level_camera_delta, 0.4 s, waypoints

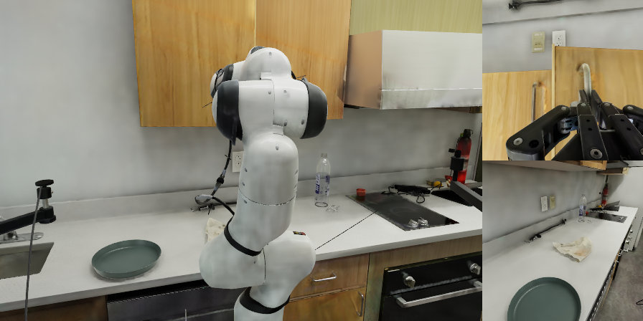R 14 123 1341, -14 51 85, -99 -1 -16, 9. Camera 890, 0 24 97, 100 0 0

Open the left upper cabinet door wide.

R487499418502510500491
